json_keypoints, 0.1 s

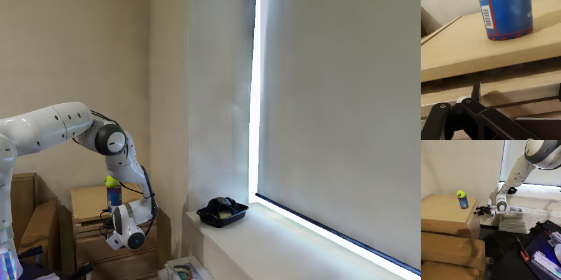R 651 196 -42, 55 82 -13, 79 -57 -22, 90. Camera -381 -818 529, 89 44 -12, 44 -90 1
{"arm": {"points": [585.0, 97.5, -26.4, 607.8, 227.5, -30.4, 695.0, 164.9, -54.4]}}

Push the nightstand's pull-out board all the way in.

{"arm": {"points": [587.9, 103.0, -34.4, 612.9, 232.6, -39.0, 698.9, 168.4, -63.2]}}
